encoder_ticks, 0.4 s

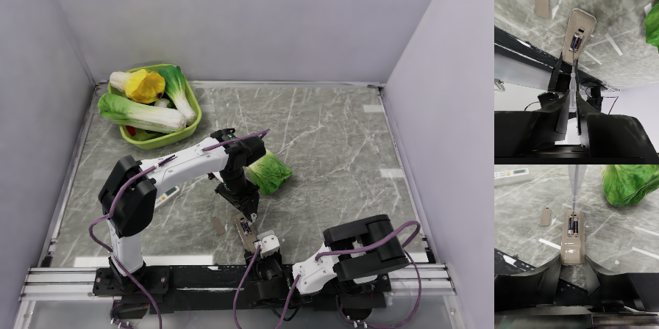R joints 100 100 24 16 68 58, 91 -33 18, 87 37 -32, 39 -92 0, 49. L joints -52 107 87 -72 20 -92, 147 -15 141, -29 -18 -94, 65 -76 -5, 14. Camera -191 19 969, 51 -3 -86, -1 -100 3
3189,3186,2316,2229,2817,2710,49,1461,3266,3035,1224,2275,997,14

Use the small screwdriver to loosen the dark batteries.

3189,3186,2316,2229,2817,2710,38,1462,3250,3032,1232,2270,988,0
